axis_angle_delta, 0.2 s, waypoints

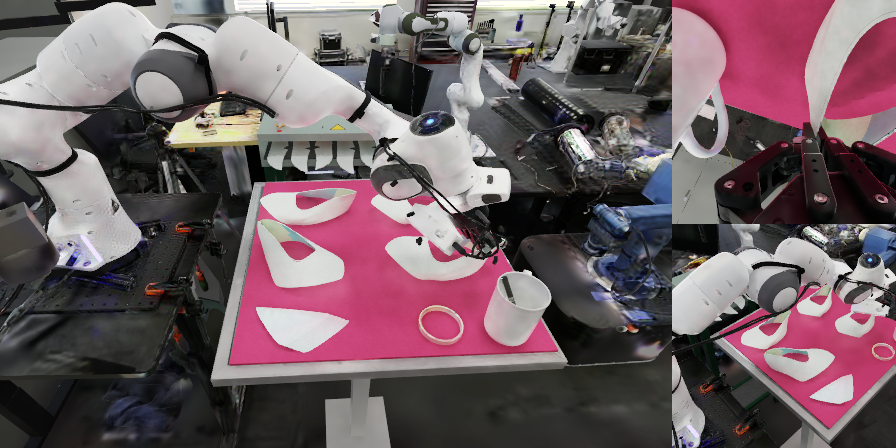R 869 -110 86, 48 4 -87, -33 93 -14, 6. Camera 531 -680 632, 2 78 -63, 100 -4 0

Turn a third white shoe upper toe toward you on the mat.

position: 0.5 -1.6 -1.8; rotation: -0.76 -0.52 0.38 1.0; gripper: 0.0
